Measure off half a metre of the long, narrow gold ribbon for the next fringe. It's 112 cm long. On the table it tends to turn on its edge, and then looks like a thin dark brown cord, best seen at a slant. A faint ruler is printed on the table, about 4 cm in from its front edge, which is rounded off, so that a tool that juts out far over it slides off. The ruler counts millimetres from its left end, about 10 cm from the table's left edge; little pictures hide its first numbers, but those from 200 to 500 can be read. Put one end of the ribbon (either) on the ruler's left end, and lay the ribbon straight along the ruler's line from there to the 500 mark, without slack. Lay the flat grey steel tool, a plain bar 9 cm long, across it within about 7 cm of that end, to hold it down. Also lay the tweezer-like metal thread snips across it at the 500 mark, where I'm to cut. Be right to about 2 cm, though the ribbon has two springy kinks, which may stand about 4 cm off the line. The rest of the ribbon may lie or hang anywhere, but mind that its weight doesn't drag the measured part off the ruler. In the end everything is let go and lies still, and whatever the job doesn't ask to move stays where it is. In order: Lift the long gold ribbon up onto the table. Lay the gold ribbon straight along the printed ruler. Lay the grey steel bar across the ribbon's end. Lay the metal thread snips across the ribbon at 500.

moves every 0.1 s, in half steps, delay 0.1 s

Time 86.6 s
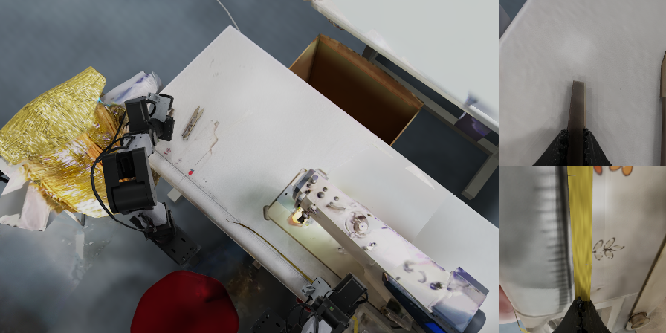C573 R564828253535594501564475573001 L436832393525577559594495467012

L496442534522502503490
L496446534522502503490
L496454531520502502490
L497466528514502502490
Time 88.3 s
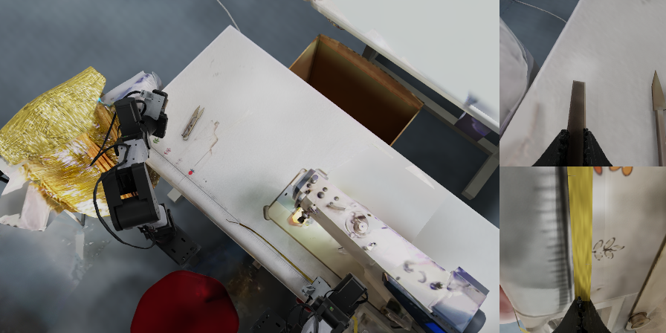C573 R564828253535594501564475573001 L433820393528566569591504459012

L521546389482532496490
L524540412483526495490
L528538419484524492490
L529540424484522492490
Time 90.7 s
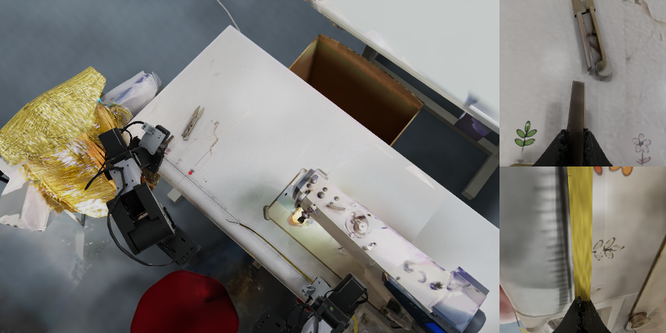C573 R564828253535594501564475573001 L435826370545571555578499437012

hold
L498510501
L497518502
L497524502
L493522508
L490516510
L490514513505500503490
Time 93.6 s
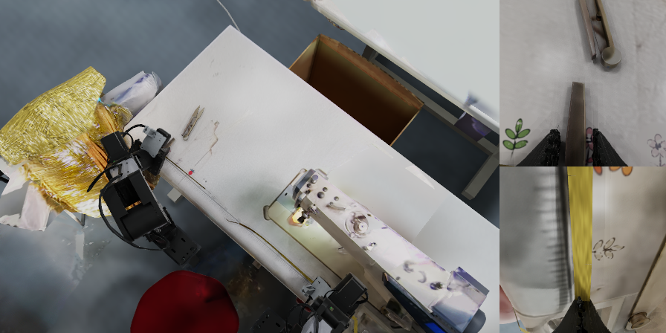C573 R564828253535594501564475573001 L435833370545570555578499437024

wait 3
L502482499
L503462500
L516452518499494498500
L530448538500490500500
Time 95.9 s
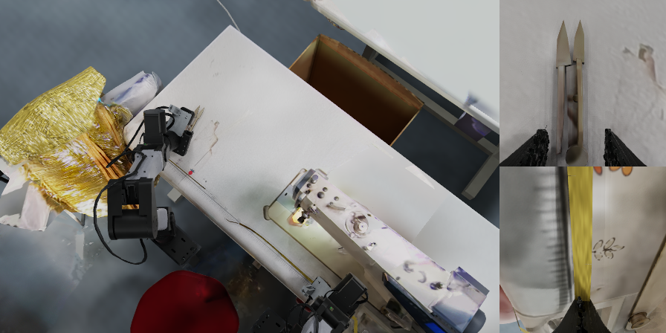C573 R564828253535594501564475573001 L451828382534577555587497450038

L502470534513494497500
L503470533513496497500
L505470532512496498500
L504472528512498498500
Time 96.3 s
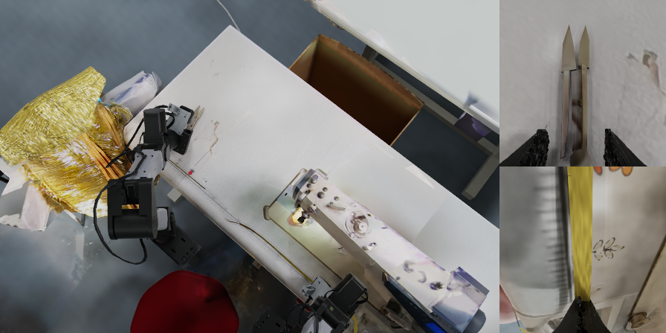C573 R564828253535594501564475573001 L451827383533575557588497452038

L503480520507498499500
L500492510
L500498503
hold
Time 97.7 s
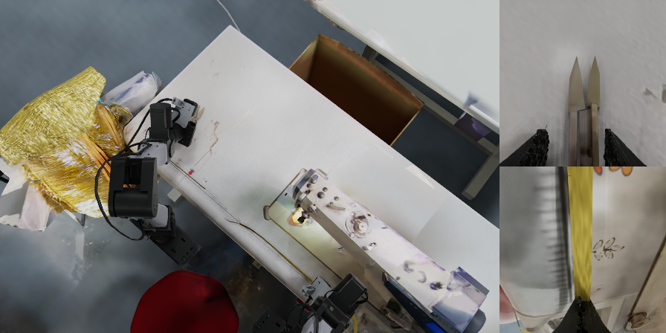C573 R564828253535594501564475573001 L453832391533572561588500452038

L499518483
L499518480
L500522477494500502461
L500522474493500501461
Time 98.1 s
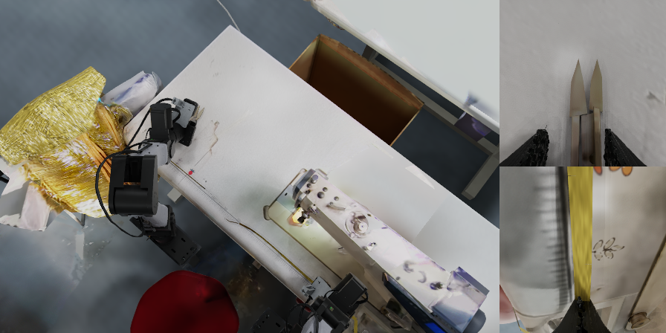C573 R564828253535594501564475573001 L453832392533571562588501453019

L498520478493500501482
L500520477491500502482
L500520477491500502482
L498520478490502500490
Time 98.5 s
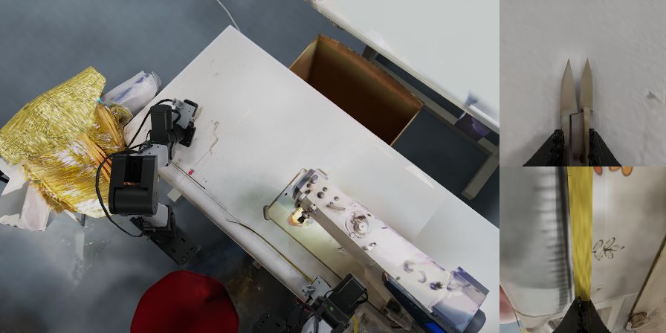C573 R564828253535594501564475573001 L453832392533570564588501453019

L500520477490502500490
L500508477488502502490
L498494478490500500490
L498482478490500500490
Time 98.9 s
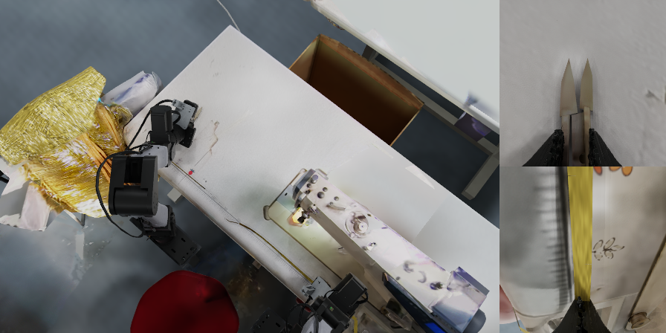C573 R564828253535594501564475573001 L453832390533571563588501453019

L501470482493500501490
L505456481
L512444483
L510446497507500499490
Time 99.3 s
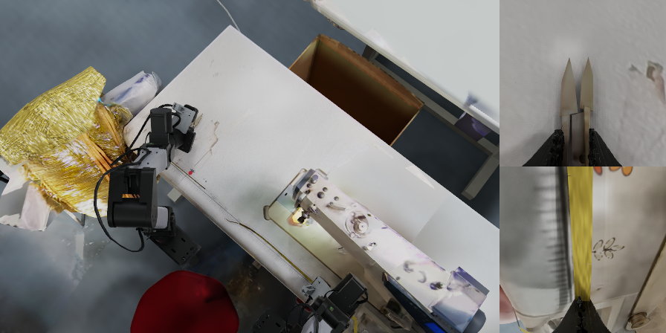C573 R564828253535594501564475573001 L454830383533576556588498452019

L506452513512498498490
L500460526512498498490
L499462531514498499490
L500456536518498496490
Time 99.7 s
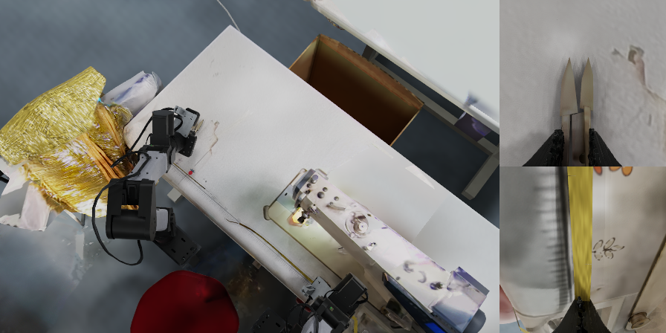C573 R564828253535594501564475573001 L454830380532578553588496452019

L501454540520498497490
L503454539520500497490
L503456539519500498490
L502462534516500498490
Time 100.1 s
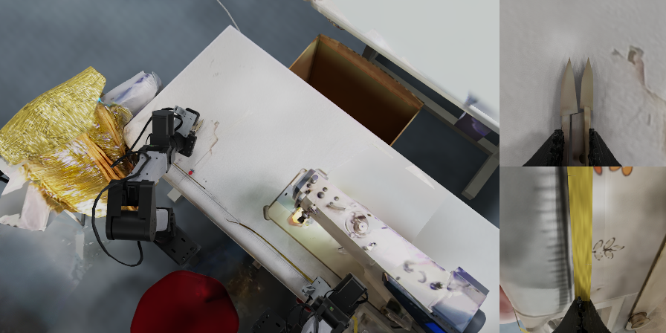C573 R564828253535594501564475573001 L454828382532577556588497452019

L501472527513500497490
L500486513507500499490
L502496503
hold
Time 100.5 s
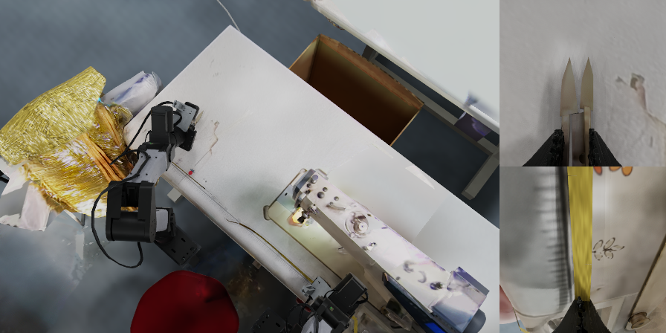C573 R564828253535594501564475573001 L454824385533573560588500452019

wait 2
L519500475499504498490
L538498452499506498490
L547504437497508500490
L548524416490508503490
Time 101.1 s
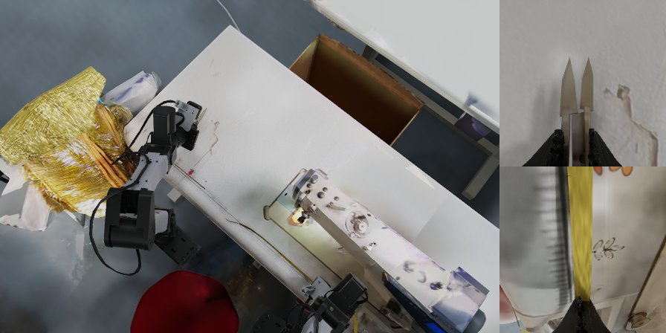C573 R564828253535594501564475573001 L461818384538567564585502448019

L541542406484504505490
L532548408479502506490
L530546410481500508490
L527546412482498509490
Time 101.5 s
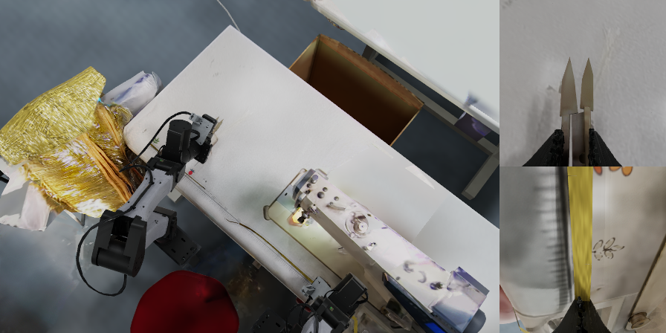C573 R564828253535594501564475573001 L472817372544566561581500441019

L523548413482498509490
L517550415483498511490
L515550416483496514490
L512550422484496515490
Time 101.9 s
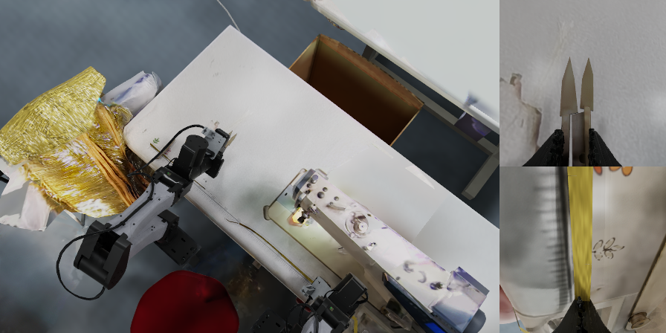C573 R564828253535594501564475573001 L481817361549566557577498436019

L508548423486494514490
L502548425487490516490
L498548430490490516490
L498546433491488517490
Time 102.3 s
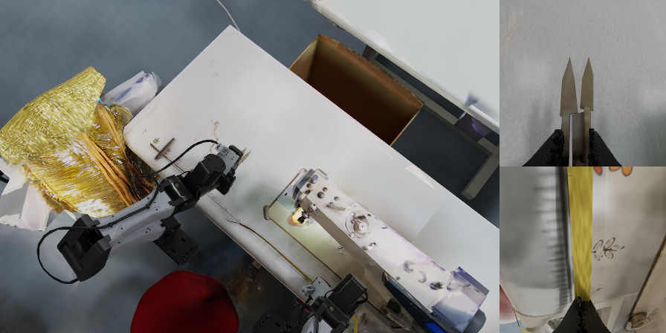C573 R564828253535594501564475573001 L489817348553568551572495431019

L497544436494484518490
L495540443496484518490
L497532448501482517490
L503520452504480515490
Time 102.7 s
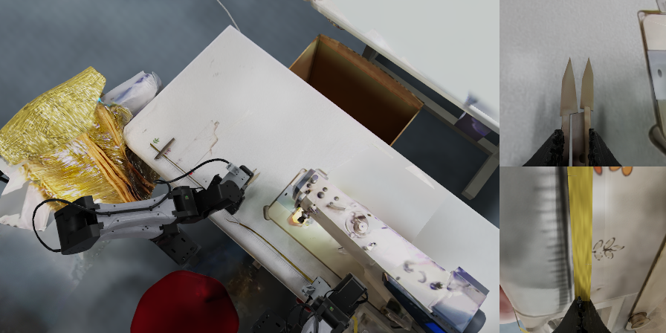C573 R564828253535594501564475573001 L495822333551572546571495429019

L508510458506482511490
L510506459509482508490
L508508458509482508490
L505510461510486510490
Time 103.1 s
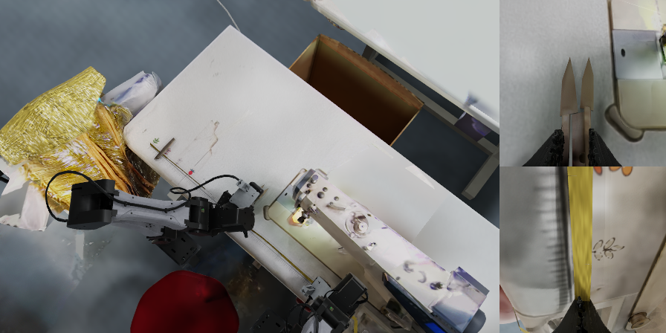C573 R564828253535594501564475573001 L501822323552573545571494429019

L509510463510486510490
L511510463513486510490
L508512468514488512490
L511512468514488512490
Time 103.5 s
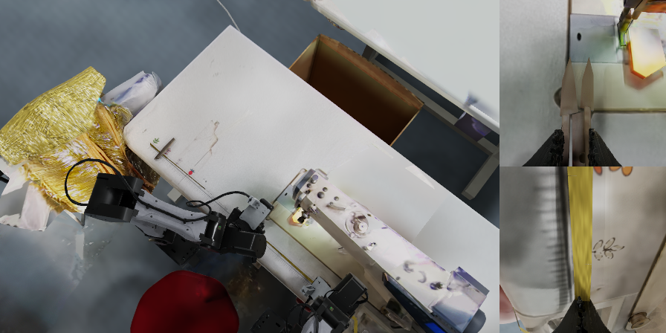C573 R564828253535594501564475573001 L509822311552573544571492430019

L515514470516486510490
L508514481517488512490
L508514481517490512490
L506514488518490514490
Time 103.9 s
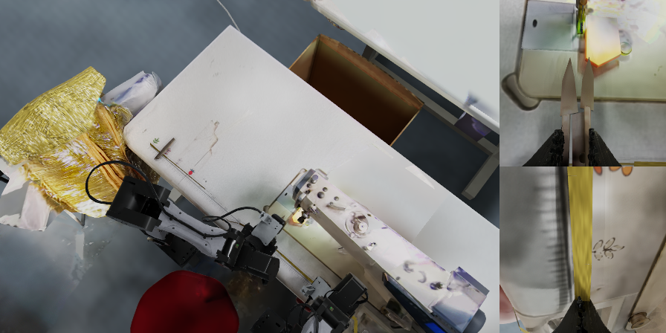C573 R564828253535594501564475573001 L515822303552574544573489432019

L507516487521492514490
L494516499521494514490
L488516507521494514490
L486516511522494515490
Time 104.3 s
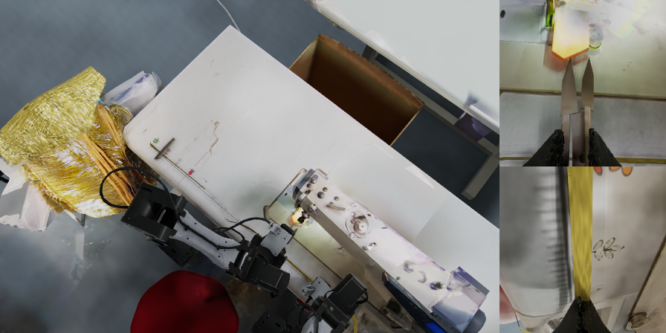C573 R564828253535594501564475573001 L520823297551574544574488434019

L489516509522496515490
L487516510522496515490
L483516514524496517490
L484516515524496517490
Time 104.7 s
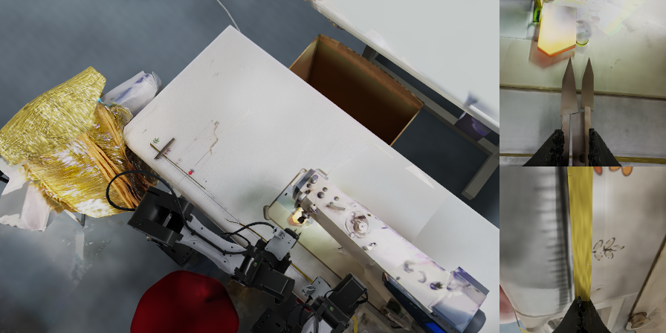C573 R564828253535594501564475573001 L523823294551574544575488435019

L482516516524498517490
L481516515525498516490
L478516517525498516490
L476518521525498516490
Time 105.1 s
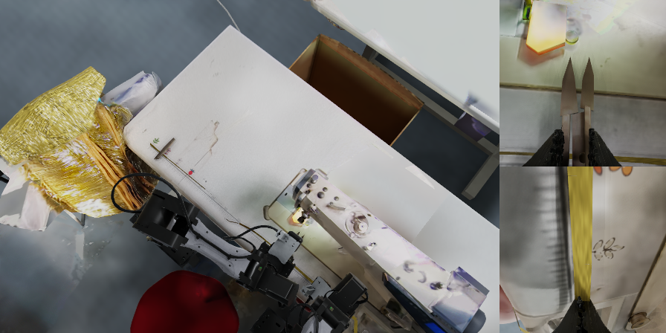C573 R564828253535594501564475573001 L525823292551574544575488435019

L473516527524498517490
L471516531524498517490
L472516530524500517490
L472516530524500517490
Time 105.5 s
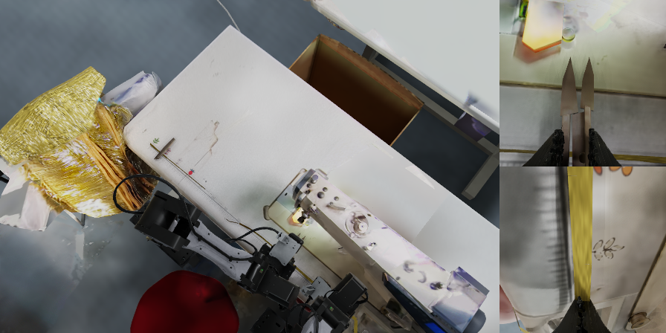C573 R564828253535594501564475573001 L524824292549574546575490435019

L474514526521500514490
L478508520517500512490
L486504514512500508490
L489502509507500505490
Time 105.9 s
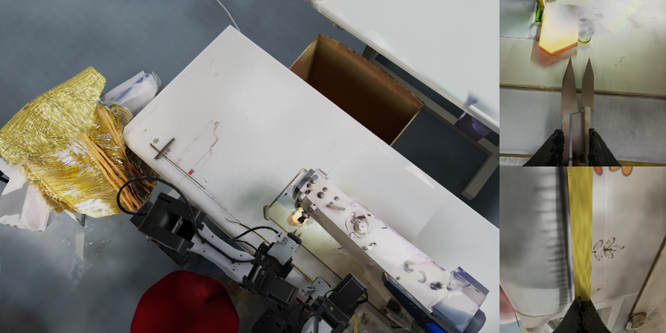C573 R564828253535594501564475573001 L522825295546572552576498435019

L494502505
hold
hold
hold
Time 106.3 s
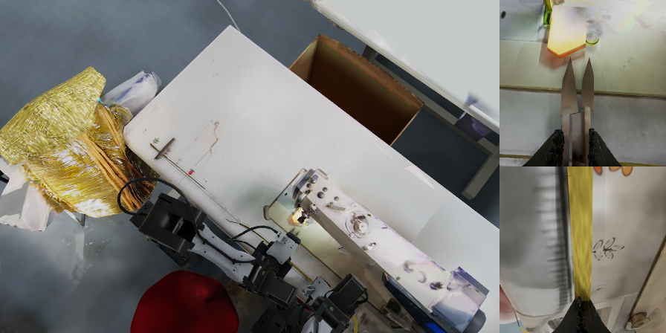C573 R564828253535594501564475573001 L522825295545572553576500435019

R503500498 L497508500
R503500495 L496516501
R503500495 L496516501
R505500493 L493522501
R507502492 L494526499
R505502493 L496528501
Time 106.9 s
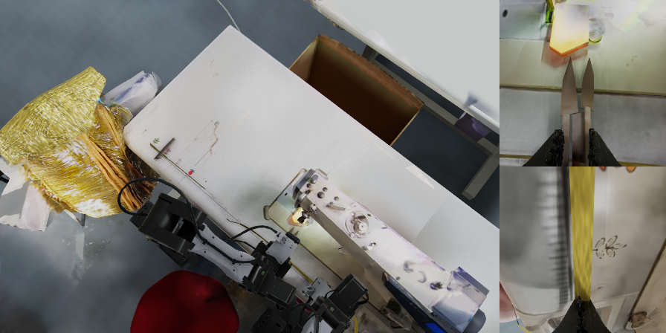C573 R564828252535594500564476573001 L520826296544572553576502435019

R505502493 L497522500
R508502494 L500516500
R506502495 L502512499
R504502499 L502510499
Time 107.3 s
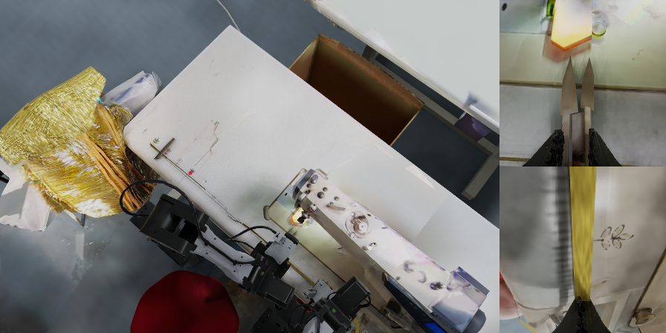C573 R565828251535594499564477574001 L520827296544572553576501435019

L500512500
L500512500
L500510500
L500506500
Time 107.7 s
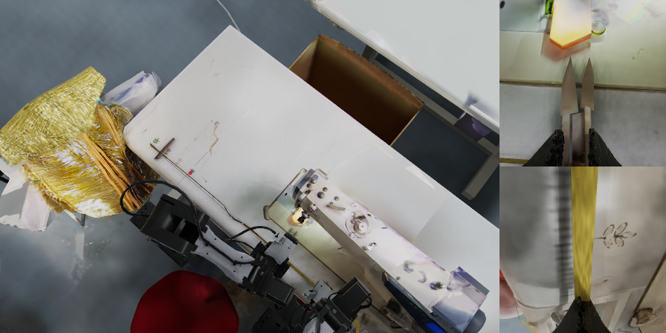C573 R565828250534594499564478574001 L520829296544572553576501435019

hold
hold
hold
hold
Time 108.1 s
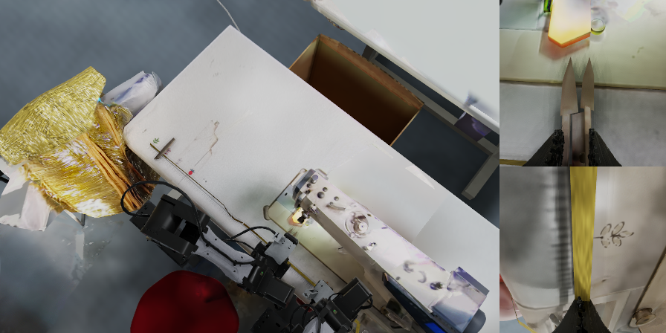C573 R565828251535594500564477574001 L521829295545572553576500435019

hold
hold
hold
hold
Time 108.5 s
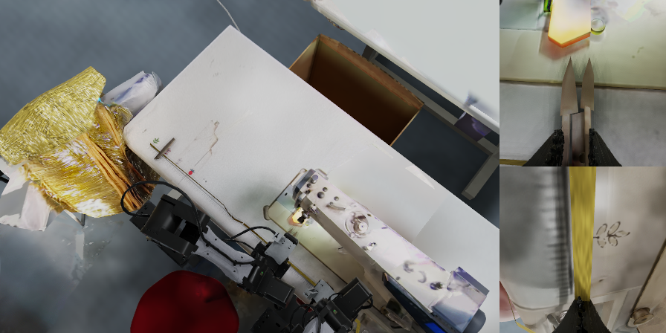C573 R565828251535594500564476573001 L521829295545572553576500435019

R498502497
hold
R498502497
R498502497
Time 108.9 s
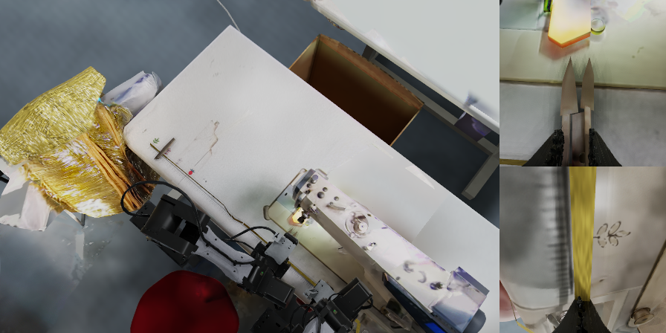C573 R565828251535594500564476573001 L521829295545572553576500435019

R499502498
hold
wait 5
R503500498
R505500496
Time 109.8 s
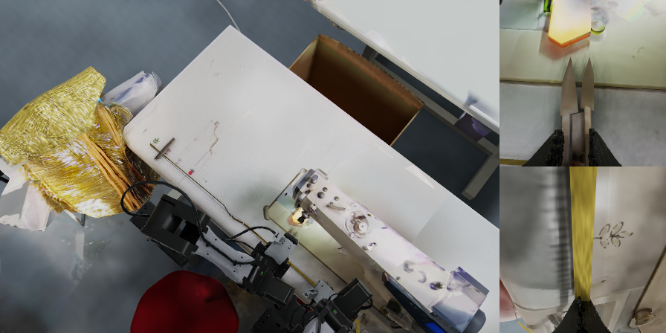C573 R565828251535594500564477573001 L520829295545572553576500435019

R508502494
R508502494
R508500497
R506498501
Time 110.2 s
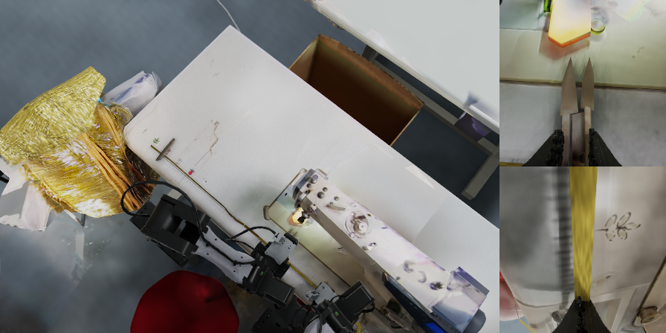C573 R566828249534594499565477573001 L520829295545572553576500435019

R504498505 L502504499
R504498505 L502506499
R504498505 L500510497
R504498505 L500514497
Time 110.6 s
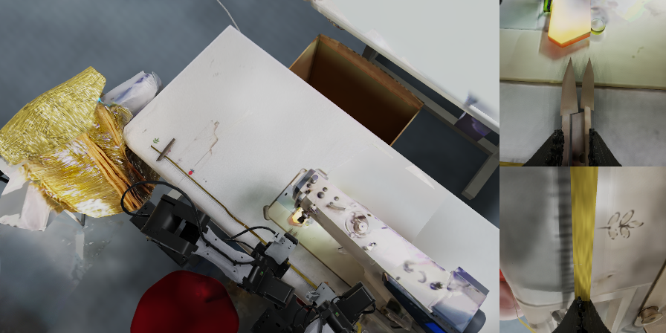C573 R566828249534594499564477573001 L521829295545572553576500435019

R504498505 L502518499
R502498503 L502520499
L500516500
L500510500
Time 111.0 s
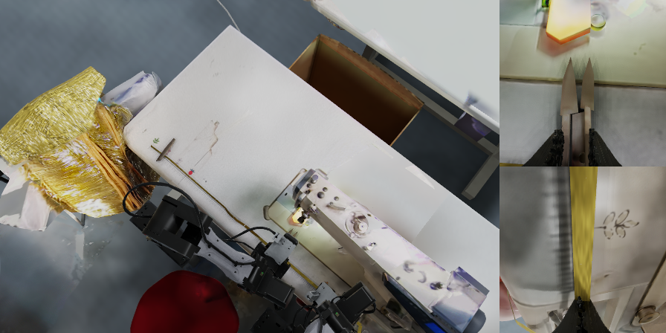C573 R567828249535594500564477573001 L521831295545572553576500435019

L502508499
L502506499
L500506500
L500506500
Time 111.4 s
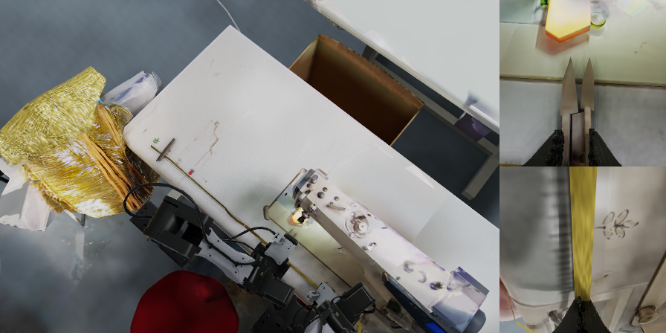C573 R567828249535594500564476573001 L521831295545572553576500435019

L499504498
hold
hold
hold
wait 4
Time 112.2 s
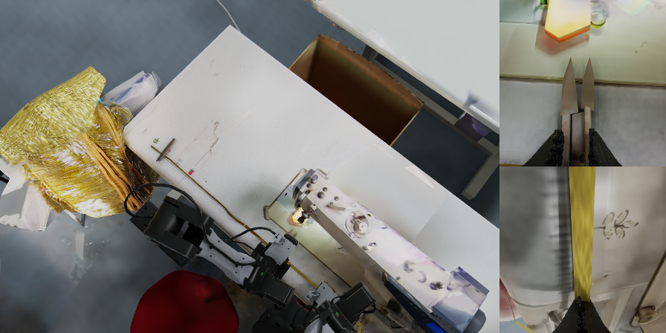C573 R567828249535594500564476573001 L521831295545572553576500435019

hold
hold
hold
hold
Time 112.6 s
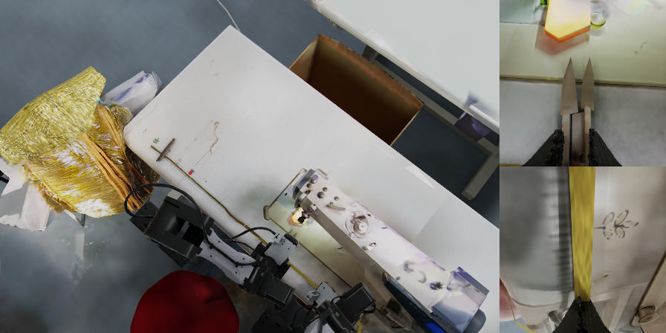C573 R567828249535594500564476573001 L521831295545572553576500435019

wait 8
L499502498498502501516
L499502498498502501516
L499502498498502501513
L501494502
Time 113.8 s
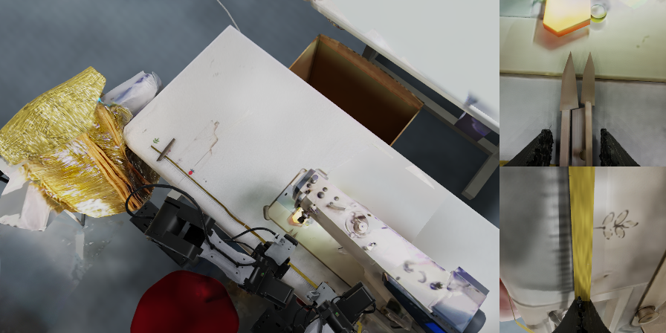C573 R567828249535594500564476573001 L520833295544574552576501435033

L505490503
L505490503
L505490503
L504490505
L502468503
L501448502
R504500512505500496499 L497428500498500501500
R507500522508500494499 L493414498495500504500
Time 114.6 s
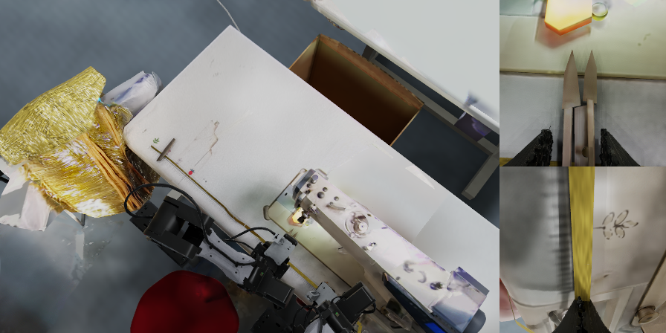C573 R567828250535594500564476573001 L519830295544574552576501435033

R511500527511500491499 L483412495486502511500
R510500528513502490499 L471426495479504519500
R509502524511504491499 L462442497477504523500
R504506515508504494499 L470462498482502519500
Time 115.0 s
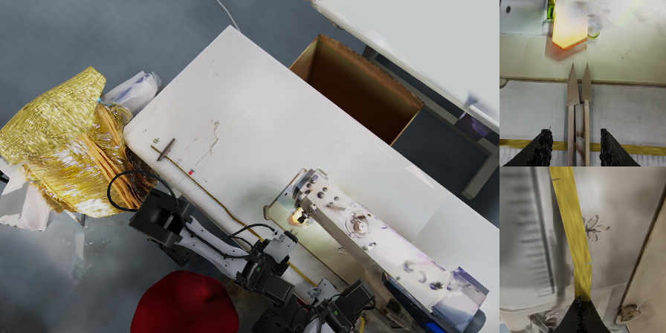C573 R569827254540592506561469573001 L517818294542579544574498433033

R502510512508506497499 L474468500485502520500
R501510507506506498499 L478468497485502517500
R499512508506504498499 L480462498484502512500
R498512507504504499499 L483460498485502510500
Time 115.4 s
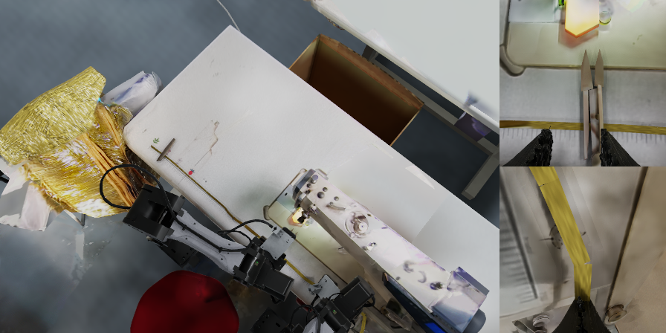C573 R569826256541591508560466572001 L514817294536584540574500433033

R497512505503504498499 L486462498486502508500
R498512504 L488464497487502510500
R498512504503504498499 L488464497486502508500
R500512503503506498499 L490464497488500507500
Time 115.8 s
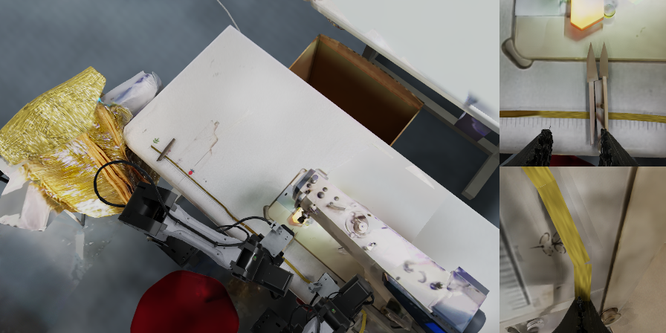C573 R570827257542590511560464572001 L512814294532588535573501432033

R499512498 L493468498490500503500
R498510497 L496472498491500502500
R498510494 L499476498493500501500
R498512494 L499476498
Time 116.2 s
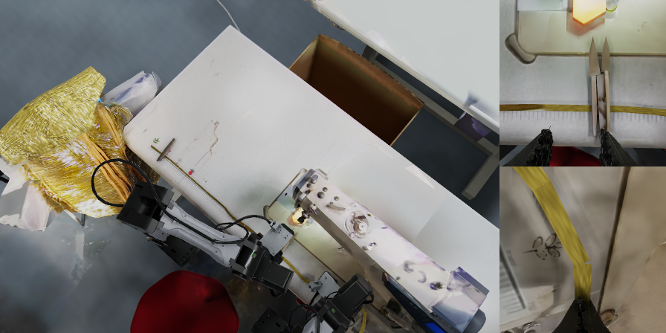C573 R570827258543590511560463571001 L511813294531589534573501431033

R498512494 L502476499
R498508494 L502476499
R500504497 L502478499
L500488500
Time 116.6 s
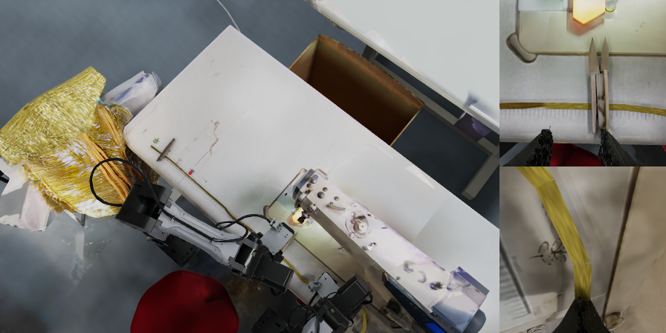C573 R569828257543590510561463570001 L511810293532589532573498432033

hold
hold
hold
hold
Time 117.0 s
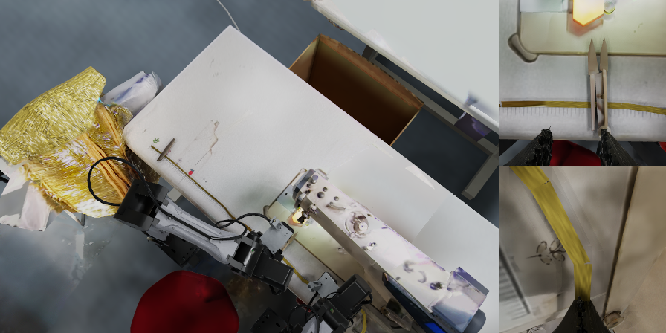C573 R570828257543590510561462570001 L511810293531590532573499432033

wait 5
R500502500
R500506500
R500506500500498500523
R500502500500498500523
R501498502500498500515
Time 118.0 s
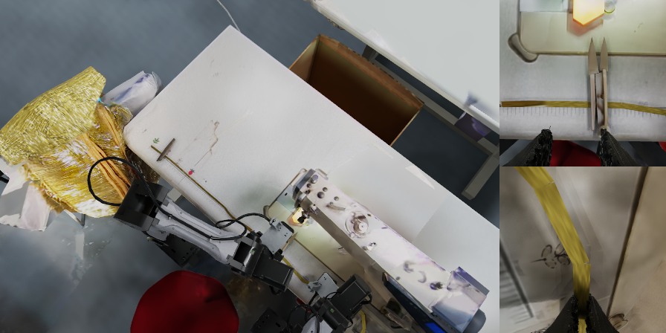C573 R569829257543590509562464570023 L511810293531590532573499432033

hold
hold
hold
hold
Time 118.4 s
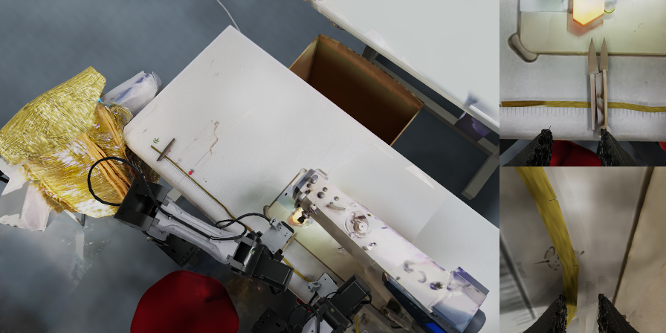C573 R569829257542590509562464570023 L511810293531590532573499432033

hold
R497478500
R493458498
R484440492500500503500
